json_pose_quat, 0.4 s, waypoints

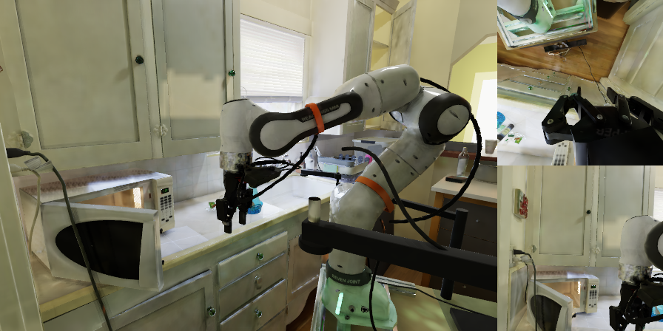R 296 191 227, 2 1 -100, 18 98 1, 66. Camera 8 795 549, 37 -90 -21, -93 -38 0
{"arm": {"position": [0.296, 0.191, 0.227], "rotation": [0.009, 0.092, 0.996, 0.005], "gripper": 0.066}}

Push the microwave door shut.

{"arm": {"position": [0.352, 0.250, 0.232], "rotation": [0.046, 0.072, 0.996, 0.001], "gripper": 0.005}}
